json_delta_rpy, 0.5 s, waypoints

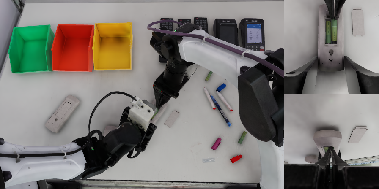R 273 -24 42, -21 14 -97, -58 -82 1, 2. L 203 32 21, 68 -47 -56, -57 -82 -1, 49. Camera 1 3 703, 42 4 -91, 2 -100 -4

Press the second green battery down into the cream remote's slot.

{"right": {"position": {"x": 0.7, "y": 0.0, "z": 7.6}, "rotation": {"roll": 1.6, "pitch": 0.5, "yaw": 0.5}}, "left": {"position": {"x": -0.1, "y": 0.1, "z": 0.1}, "grip": 0.34}}
